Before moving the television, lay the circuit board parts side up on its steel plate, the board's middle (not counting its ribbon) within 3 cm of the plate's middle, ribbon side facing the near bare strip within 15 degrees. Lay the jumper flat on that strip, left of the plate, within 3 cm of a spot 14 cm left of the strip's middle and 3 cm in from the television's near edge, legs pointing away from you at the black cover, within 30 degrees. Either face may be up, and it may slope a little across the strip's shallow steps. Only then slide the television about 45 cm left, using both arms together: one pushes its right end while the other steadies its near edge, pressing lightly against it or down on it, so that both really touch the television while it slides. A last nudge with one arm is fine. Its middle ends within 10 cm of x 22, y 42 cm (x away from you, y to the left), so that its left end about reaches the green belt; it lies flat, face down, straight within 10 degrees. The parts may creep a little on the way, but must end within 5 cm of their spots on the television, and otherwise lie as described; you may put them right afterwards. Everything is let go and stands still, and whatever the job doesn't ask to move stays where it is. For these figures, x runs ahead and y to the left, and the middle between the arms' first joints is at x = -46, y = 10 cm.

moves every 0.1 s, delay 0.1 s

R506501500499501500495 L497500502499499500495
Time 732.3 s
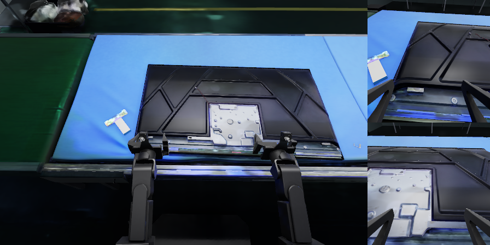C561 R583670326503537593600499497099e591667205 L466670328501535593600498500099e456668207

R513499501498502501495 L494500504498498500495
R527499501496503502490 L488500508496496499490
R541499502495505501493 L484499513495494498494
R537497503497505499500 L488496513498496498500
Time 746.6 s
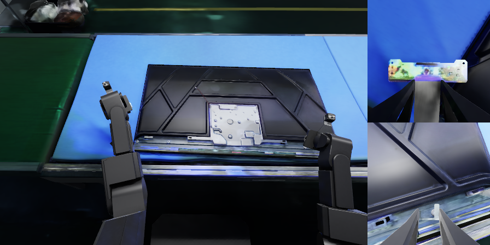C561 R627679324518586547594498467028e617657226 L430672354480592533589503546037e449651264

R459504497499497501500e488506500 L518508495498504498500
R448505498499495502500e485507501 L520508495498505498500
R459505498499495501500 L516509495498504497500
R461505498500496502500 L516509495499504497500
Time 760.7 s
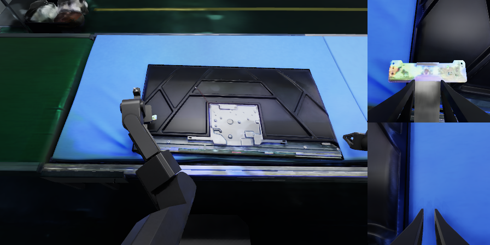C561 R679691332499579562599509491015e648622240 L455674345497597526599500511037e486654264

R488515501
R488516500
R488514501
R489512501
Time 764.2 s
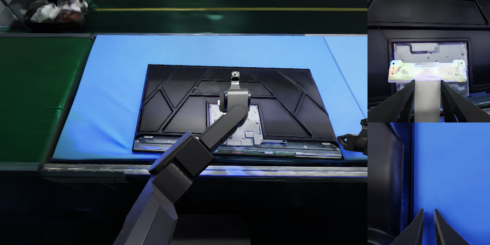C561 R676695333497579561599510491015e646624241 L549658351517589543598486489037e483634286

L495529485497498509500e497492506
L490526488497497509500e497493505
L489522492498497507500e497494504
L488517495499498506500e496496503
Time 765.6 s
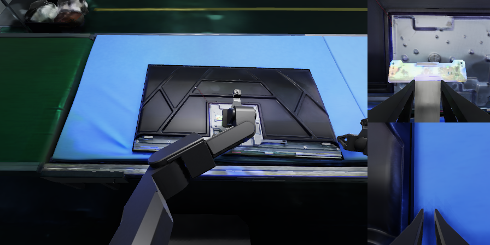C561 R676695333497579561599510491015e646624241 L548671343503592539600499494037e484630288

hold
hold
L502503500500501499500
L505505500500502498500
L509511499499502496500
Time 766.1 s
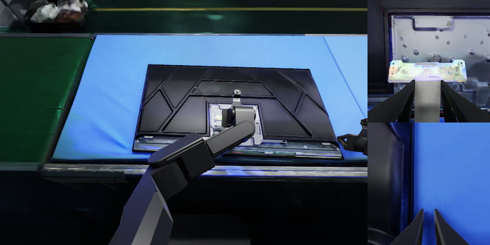C561 R676695333497579561599510491015e646624241 L548672343504592539600499493037e483631288

L514518497498503494500
L517525493497503493500e506510492
L520529489496503494500e509510491
L517522492499503497500
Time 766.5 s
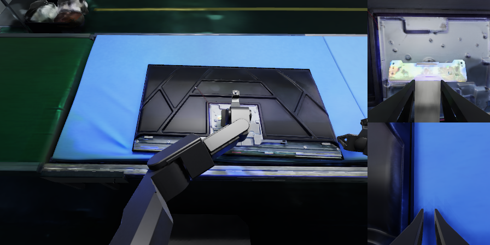C561 R676695333497579561599510491015e646624241 L550676345512591539599492489037e483632287

L516520490498501497500
L513518488497501498500
L510515490497501499500
L510511491
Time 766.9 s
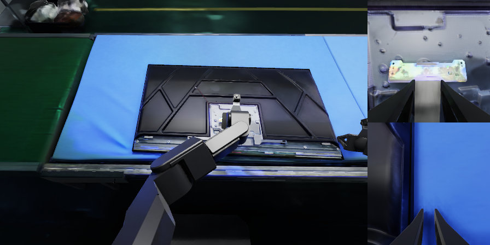C561 R676695333497579561599510491015e646624241 L552681345513591539599491488037e485634286

L510509490e505500499
L511507489498500498517e504500499
L508502493500501500517
L506500496500501499512
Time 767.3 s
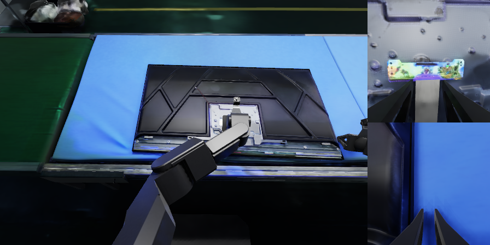C561 R676695333497579561599510491015e646624241 L553685344514592537599490488047e486634286

L507500496
L506499496
L506500496
L506499497
L505497497
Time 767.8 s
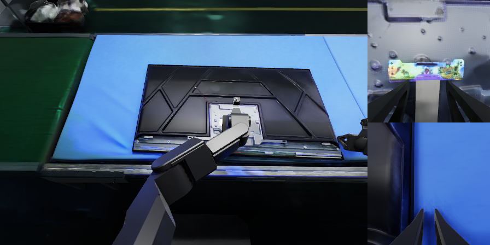C561 R676695333497579561599510491015e646624241 L553685344514592537599490488053e486634286

L504495497
L502489498
L499484498
L491479497503500500495
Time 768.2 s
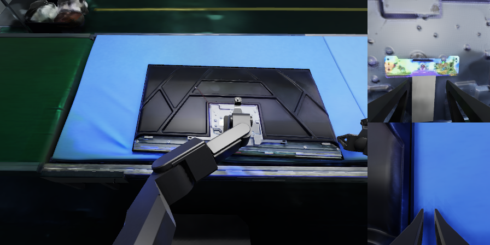C561 R676695333497579561599510491015e646624241 L555683342515592535599488488053e485634286

L483475498505500501495
L468481496508498502495e465498505
L461487494511496503495e461503500
L472492493509499502495
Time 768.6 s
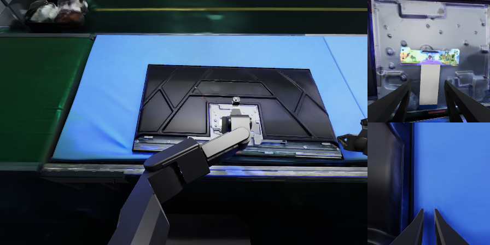C561 R676695333497579561599510491015e646624241 L549676339513590542599490491047e479634286

L476499487508499501495
L470507481510496502495
L465512479509496502495
L464511480510496503495
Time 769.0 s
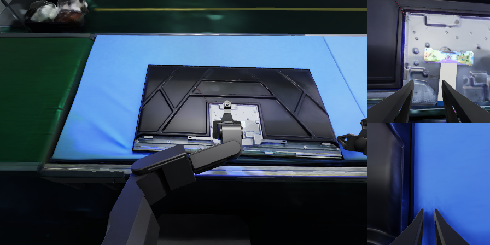C561 R676695333497579561599510491015e646624241 L540673336509583554600493494040e471636285

L465506481512496503495
L469508480509497502495
L466511480509496502495
L463509481511495503495e475526464
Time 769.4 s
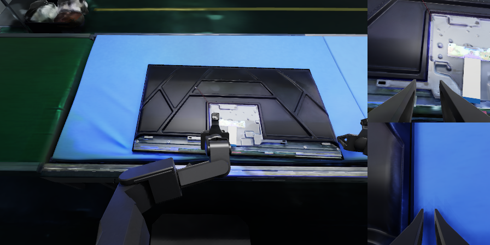C561 R676695333497579561599510491015e646624241 L528675331503574567600496500034e461642278

L466511480509496503495e477526461
L465519479505495501495
L464514486507496502495
L471509491504496502495
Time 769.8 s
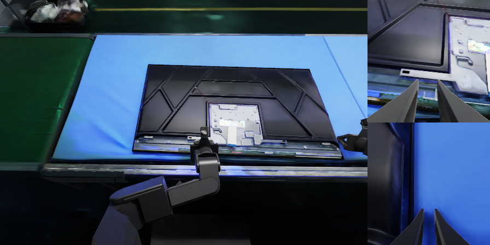C561 R676695333497579561599510491015e646624241 L515678324497561579600499505026e453652264

L476513492501497501495e486513470
L480511497502499500495e489513470
L476518493499497500495
L483513495499499501495
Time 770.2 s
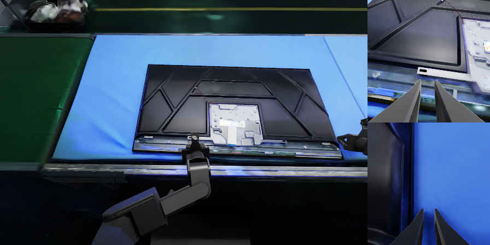C561 R676695333497579561599510491015e646624241 L508681323494557582600498508018e448656255

L485508499500499501495
L485509498499499501495
L484512496498499502495
L484512497499499502495
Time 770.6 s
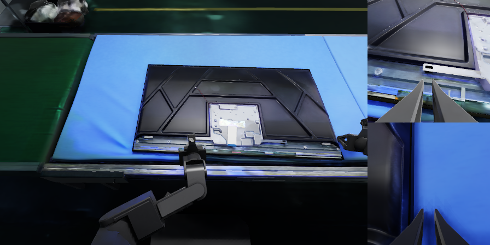C561 R676695333497579561599510491015e646624241 L505684323495557582600498508011e446657251

L486511498499499501495e493503488
L486512497498499501495
L484512497499498502500
L486511497499499502500
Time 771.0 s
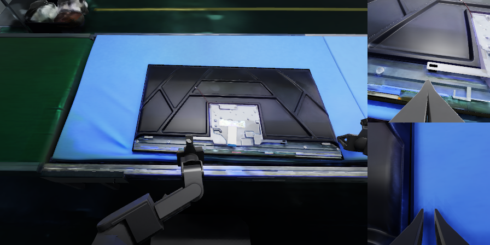C561 R676695333497579561599510491015e646624241 L504685323495556583600497508000e445658249

L487510497498499502500
L488508497498499503500
L490507498498499502500
L490506499
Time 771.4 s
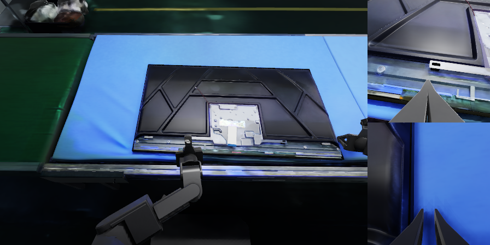C561 R676695333497579561599510491015e646624241 L503686323495557582600497507000e444658248

L490505499
L492505499
L496504498
L498503498
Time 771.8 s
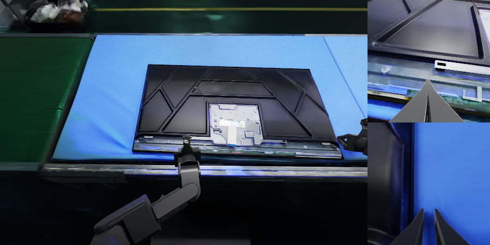C561 R676695333497579561599510491015e646624241 L501687323494557582600499508000e443658248

L499502499
hold
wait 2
R497500500 L500503499
R494500500 L499506499
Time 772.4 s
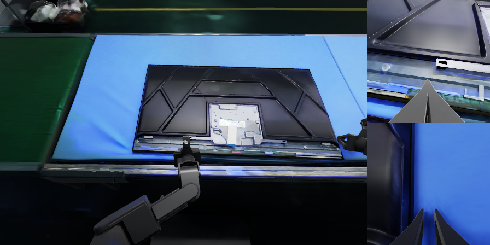C561 R676695333497579561599510491015e646624241 L500688322494558582600499508000e443658247

R487500501 L499508498
R484501501501497500500 L500509498
R478501504502495501500 L502508499499500501500
R475501506501495502500 L502507500
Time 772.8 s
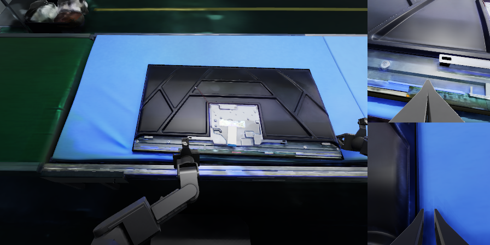C561 R673695333499579562599510490014e646626239 L500690322494557582600499508000e443659246

R471501508501494503500 L502506500
R468501510502493504500 L501506500
R465501509502493504500 L497506499
R461501509502494503500 L493506499
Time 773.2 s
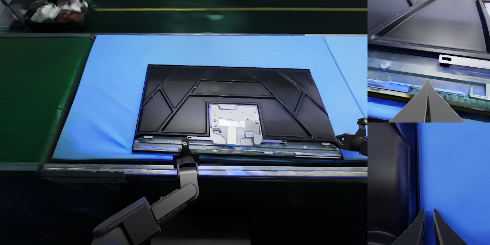C561 R673695333499579561599510490013e646627238 L499690322493557582600500509000e443659245

R454501509503493503500 L486506498
R447500509503492504500 L479506497
R443501509502492504500 L475506497
R441500510503492504500 L474506496
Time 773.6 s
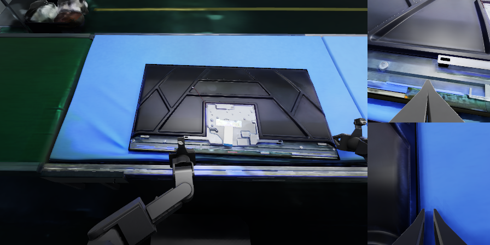C561 R668695333500579561599509489012e645629235 L495690323494557582600499508000e439658244

R441500509503492504500 L474506496
R440500509503492504500 L473506496
R440500509503492504500 L473506496
R440500508503492504500 L473506496
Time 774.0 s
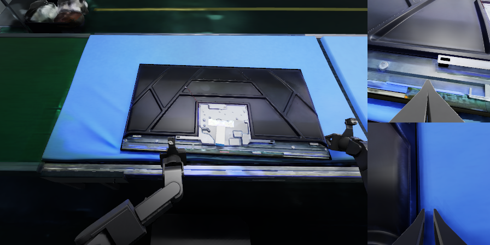C561 R659695333500579561599509489012e644633231 L486690323494557582600499507000e432655241

R440499508503493504500 L474506496
R440499507503493504500 L474506496
R440499507503492504500 L474506496
R441499507503492504500 L474506495
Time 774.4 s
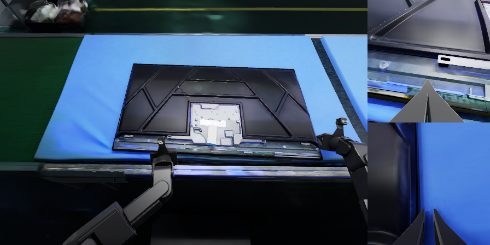C561 R650695333500579562599509489012e641637229 L477690324494557582600499508000e425652238

R441499506502493504500 L474506495
R441499505502493504500 L475506495
R442498505503492504500 L476507495
R443498504502492504500 L477507495
